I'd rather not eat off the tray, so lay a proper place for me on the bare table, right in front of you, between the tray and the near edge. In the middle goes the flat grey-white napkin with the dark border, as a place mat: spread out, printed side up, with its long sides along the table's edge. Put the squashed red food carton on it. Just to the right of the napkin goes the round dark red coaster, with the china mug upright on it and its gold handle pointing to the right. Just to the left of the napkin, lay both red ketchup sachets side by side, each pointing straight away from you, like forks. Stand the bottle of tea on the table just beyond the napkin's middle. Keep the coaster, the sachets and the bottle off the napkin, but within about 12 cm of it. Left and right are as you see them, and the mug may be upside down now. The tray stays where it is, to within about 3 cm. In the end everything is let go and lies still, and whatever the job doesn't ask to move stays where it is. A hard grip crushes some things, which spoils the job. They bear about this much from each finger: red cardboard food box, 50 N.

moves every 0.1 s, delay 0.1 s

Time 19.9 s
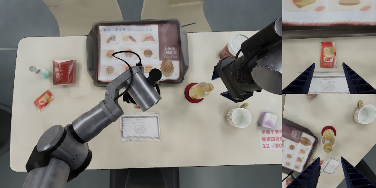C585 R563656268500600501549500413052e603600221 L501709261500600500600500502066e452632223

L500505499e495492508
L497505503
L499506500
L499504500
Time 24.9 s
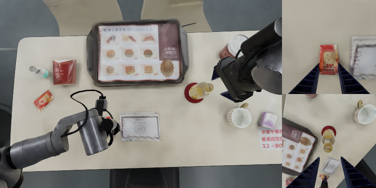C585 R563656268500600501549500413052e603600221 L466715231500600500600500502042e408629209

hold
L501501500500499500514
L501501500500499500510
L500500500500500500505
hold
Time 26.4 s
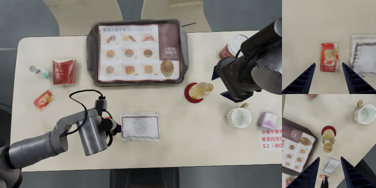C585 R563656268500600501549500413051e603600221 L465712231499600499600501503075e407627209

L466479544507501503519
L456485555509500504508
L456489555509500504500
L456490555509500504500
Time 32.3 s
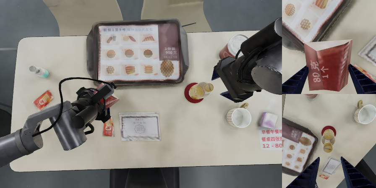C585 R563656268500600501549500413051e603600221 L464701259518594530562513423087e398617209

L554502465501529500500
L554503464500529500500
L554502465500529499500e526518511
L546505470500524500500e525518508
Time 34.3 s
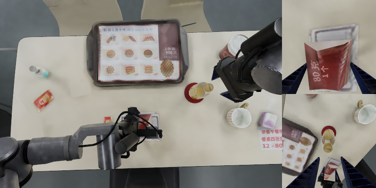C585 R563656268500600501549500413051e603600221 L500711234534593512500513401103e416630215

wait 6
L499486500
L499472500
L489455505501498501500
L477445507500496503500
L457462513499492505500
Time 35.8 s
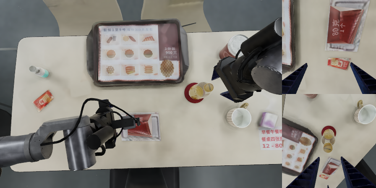C585 R563656268500600501549500413051e603600221 L476692240521597514515511402103e402616215

L433513516495486508500
L434512516495486508500
L432513516495486508500
L433513516495487507500
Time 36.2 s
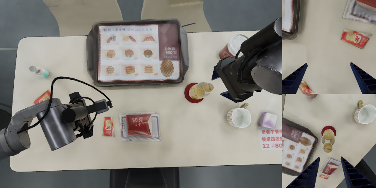C585 R563656268500600501549500413051e603600221 L449697247506599509533507406103e393609209

L432513516494486508500e496498494
L433512516494486507500e500503498
L434513515493485506500
L434512515493485507500
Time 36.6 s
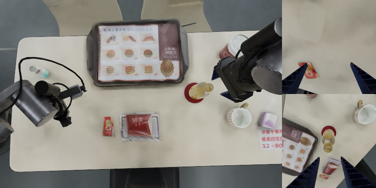C585 R563656268500600501549500413051e603600221 L419703254494600500551503414103e392608207

L436511516493486506500
L449509512495489504500
L460507508496491504500
L481503504498496502500
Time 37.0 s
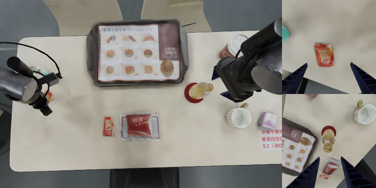C585 R563656268500600501549500413051e603600221 L397707260488599490564500423103e395610211

L494500502
hold
hold
L501507500500500500465
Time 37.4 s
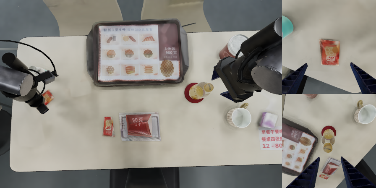C585 R563656268500600501549500413051e603600221 L393708261486598488567500425103e398611213

L501513500500500500465
L501514499499501500478
L499512498
L500509500
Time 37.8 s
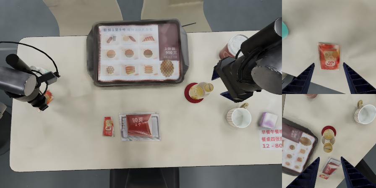C585 R563656268500600501549500413051e603600221 L393713261487598488566500425069e399613214

L500506500
L500503500
hold
hold
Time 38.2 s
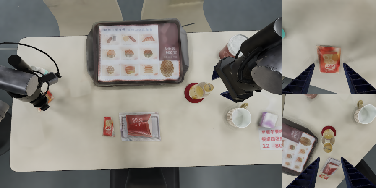C585 R563656268500600501549500413051e603600221 L393715261486598488566500425069e401614214

hold
L500500500500500500471
L500500500500500500471
L500500500500500500483
hold
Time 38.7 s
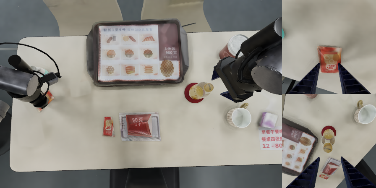C585 R563656268500600501549500413051e603600221 L393715261486598488566500425044e401614214

hold
hold
L500500500501500500507
hold
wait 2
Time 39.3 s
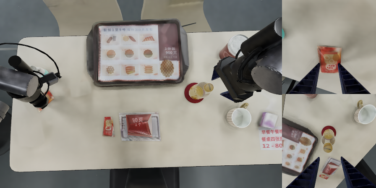C585 R563656268500600501549500413051e603600221 L393715261486598488566500425043e400614214

hold
L501489499500499500505
L503477498
L525476490500490500500
L547482480500481500500
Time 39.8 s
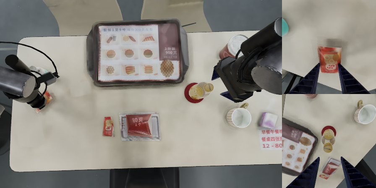C585 R563656268500600501549500413051e603600221 L395709259486598487570501428043e398612213

L559492473500479499500
L559497472500478499500
L560499471500478499500
L560499472500478499500
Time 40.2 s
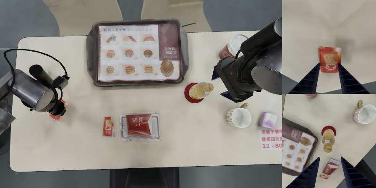C585 R563656268500600501549500413051e603600221 L417706248491598484590501456043e396612210

L560499472500478499500e508521493
L560499472500478499500e510523493
L553502475500481499500
L543505479500484500500
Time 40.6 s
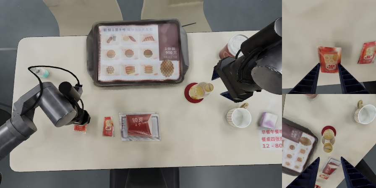C585 R563656268500600501549500413051e603600221 L440706236497598482599501489043e399620208

L527512486500490500500
L514517491500496499500
L504516496
L501512498
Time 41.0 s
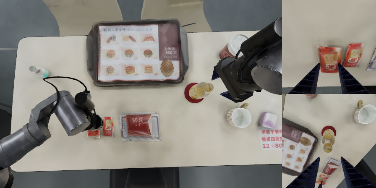C585 R563656268500600501549500413051e603600221 L450710232500598482600500502043e402625206

L501508500
L501507499
L500504499
hold
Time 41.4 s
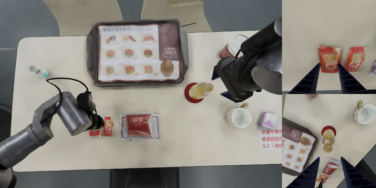C585 R563656268500600501549500413051e603600221 L450714231500598482600500502043e404627206

hold
hold
R499504500500504500509 L500500500500500500514
R498508500500509500509 L500500500500500500510
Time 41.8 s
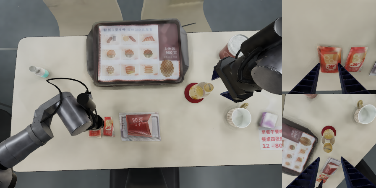C585 R563656268500600501548500412053e603600220 L450714231500598482600500502045e404627206

R496514500499513500505 L500500500500500500506
R494517500499516500500e504495499
R495515499500513500500e506489498
R500510499500508499500
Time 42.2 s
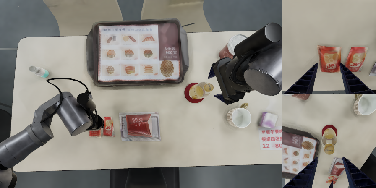C585 R561661268500600500530500405060e604601220 L450714231500598482600500502054e403627206

R498505499500503500500 L500491501
R498502499 L499481501
Re503487501 L489465507505500500500
Re504484501 L479455511509500500500
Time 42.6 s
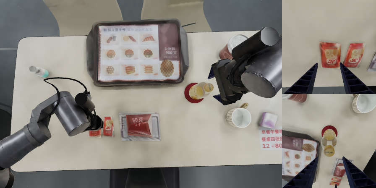C585 R561663268500600500525500403060e604599220 L450711231500598481600500502054e403625206

R502500501 L474457512510501501500
L474462512510501501500
L481473509508500500500
Re502488501 L487481507505500499500
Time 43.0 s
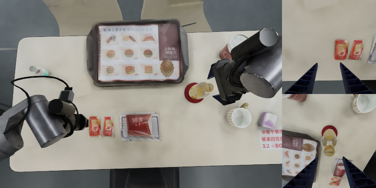C585 R561663268500600501525500403060e605596220 L439693236499600496600501502054e391613202

Re502488501 L495491502
R502500500 L498497502
L501499500
hold
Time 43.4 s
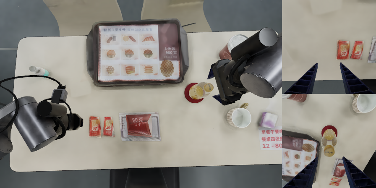C585 R561663268501600500525500403060e606594220 L437690237500600499600500502054e388609200

hold
hold
hold
hold
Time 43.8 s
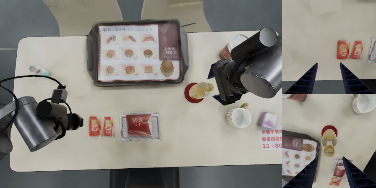C585 R561663268500600500525500403060e606593220 L437690238500600499600500502054e388609200

hold
R500509500
R500518500
R500523499
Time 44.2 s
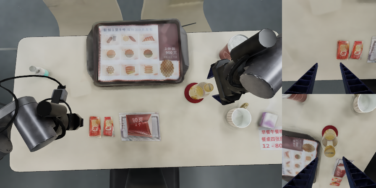C585 R561665268500600501525501403060e606594220 L437690238500600499600500502054e388609200

R500521499
R500516499
R500512499
R500509500
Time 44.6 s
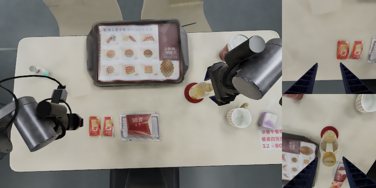C585 R561672268500600501525501403060e605597219 L437690238500600499600500502054e388609200

R500508500
R500505500
R500502499
hold
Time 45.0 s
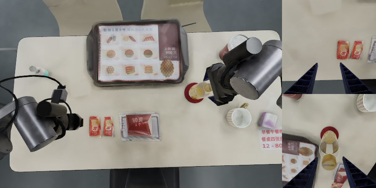C585 R561674268500600501525500403060e605598219 L437690238500600499600500502054e388609200

hold
R500501500500500500460
R500501500500500500460
R500501500500500500460
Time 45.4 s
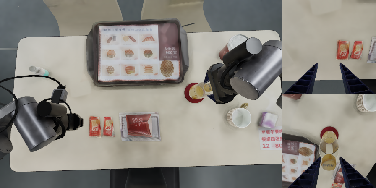C585 R561674268500600501525500403041e605598219 L437690238500600499600500502054e388609200

R500500500500500500466
R500500500500500500466
R500500500500500500466
R498489500
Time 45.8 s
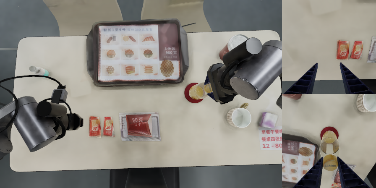C585 R561674268500600501525500403034e605598219 L437690238500600499600500502054e388609200

R496478499
R473475499
R452480497
R437490494
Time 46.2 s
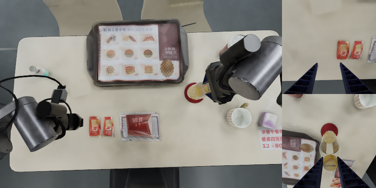C585 R554667267500600500524500403034e602597222 L437690238500600499600500502054e388609200

R438497493
R437500492
R437500493e455497523
R438500493e452494520
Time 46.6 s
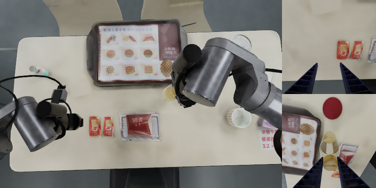C585 R528666265500600500525500403034e587599232 L437690238500600499600500502054e388609200

R438499494
R447503495
R457507496
R475513499
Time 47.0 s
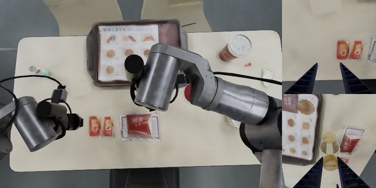C585 R504667262500600500525500403034e569599238 L437690238500600499600500502054e388609200

R487516500
R497515501e496499500
R499512499e498498501
R502507502
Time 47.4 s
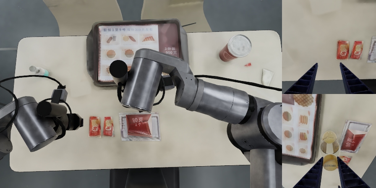C585 R499673262500600500525500403034e563600239 L437690238500600499600500502054e388609200

R502506502
R501503501
hold
hold
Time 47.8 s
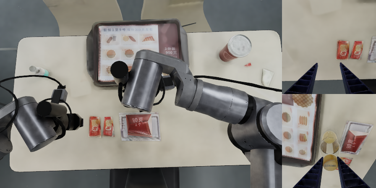C585 R499675262500600501525500403034e563601239 L437690238500600499600500502054e388609200

hold
R500500500500500500540
R500500500500500500540
R500500500500500500540
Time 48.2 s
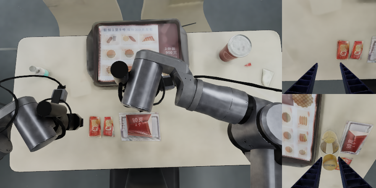C585 R499675262500600500525500403039e563601239 L437690238500600499600500502054e388609200

R500500500500500500540
R500500500500500500529
R500500500500500500516
hold
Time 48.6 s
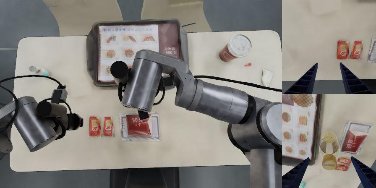C585 R499675262500600501525500403099e563600239 L437690238500600499600500502054e388609200

hold
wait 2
R503489500
R506477501
R527494505500504500500
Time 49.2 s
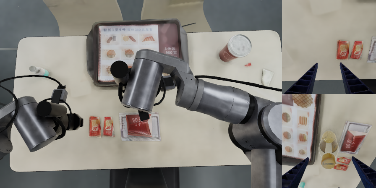C585 R500672262501600500525500403103e565600238 L437690238500600499600500502054e388609200

R547518507500506500500
R559535506500507500500
R556538505500507500500
R556540504499507499500
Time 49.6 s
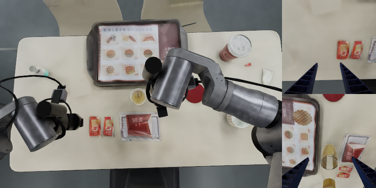C585 R518679265500600501517501402103e579602235 L437690238500600499600500502054e388609200

R556539504499506499500
R557539505500507500500
R557540505500508500500
R556539505499507499500e521517478
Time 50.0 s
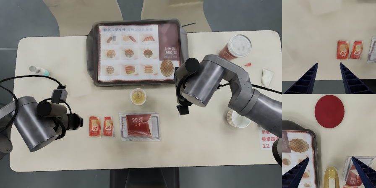C585 R540695267499600501509501400103e592607227 L437690238500600499600500502054e388609200

R554537505499507499500e516517480
R542528505500507500500
R533520503500505499500
R516509502
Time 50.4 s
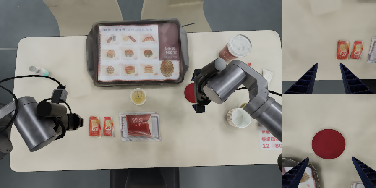C585 R557708268500600500501500400103e598612220 L437690238500600499600500502054e388609200

R506503501
hold
hold
hold
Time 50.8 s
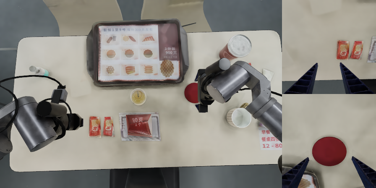C585 R561710268501600500499500400103e598612219 L437690238500600499600500502054e388609200

hold
R500502500
R500505500
R501506500
R501504500
R502505499
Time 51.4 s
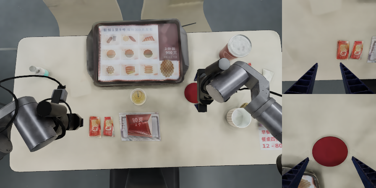C585 R561711269500600500499500400103e598613219 L437690238500600499600500502054e388609200

R501507498
R502508498
R502505499
R502504499
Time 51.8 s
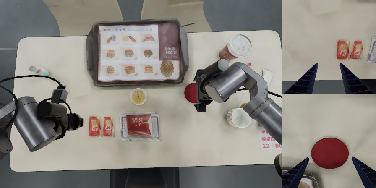C585 R561713269500600500499500400103e597614219 L437690238500600499600500502054e388609200

R501505499
R501506498
R502505499
R502505499
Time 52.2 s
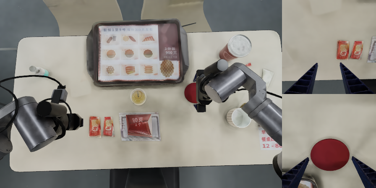C585 R561715269500600500499500400103e596615219 L437690238500600499600500502054e388609200

R501505499
R500500500
hold
R500499500
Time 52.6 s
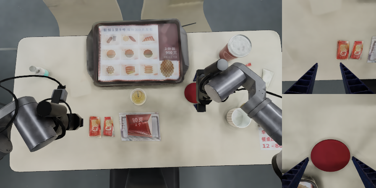C585 R561715269500600500499500400104e596615219 L437690238500600499600500502054e388609200

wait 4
R501500499500500500480
R501500499500500500480
R501500500500500500488
R501501500500500500494
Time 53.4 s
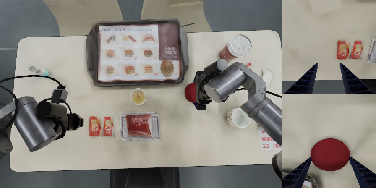C585 R561715269500600500499500400090e596615219 L437690238500600499600500502054e388609200

R501501500500500500494
R501501500500500500494
R500500500500500500504
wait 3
R499488498
R498476496
R484475476
R470481456
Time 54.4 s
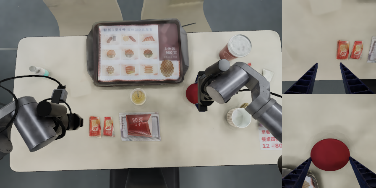C585 R560709266501600500498500400090e599613218 L437690238500600499600500502054e388609200

R463491440
R465496439
R468501444e502518485
R472504450e498522486
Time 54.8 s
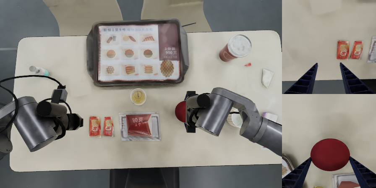C585 R547706245501600500498501400090e603613214 L437690238500600499600500502054e388609200

R478510467
R487516481
R495516493
R499514497
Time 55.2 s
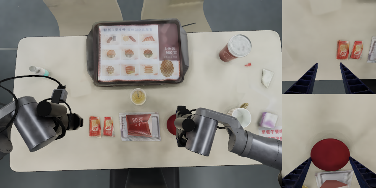C585 R540711234501600500499500400090e602620210 L437690238500600499600500502054e388609200

R500509500
R499507499
R499503500
hold
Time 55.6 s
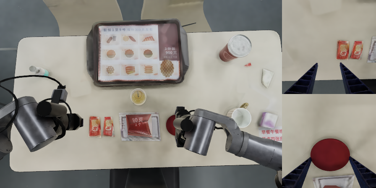C585 R540714233501600500499500400090e601622209 L437690238500600499600500502054e388609200

hold
hold
R499500501500500500514
R499500501500500500514
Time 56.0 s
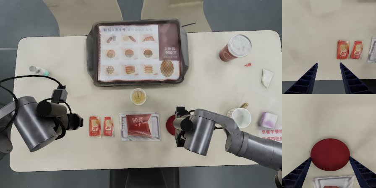C585 R540714233501600500499500400092e601622209 L437690238500600499600500502054e388609200

R499500500500500500510
hold
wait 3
R502488501500499500500
R505476501500498500500
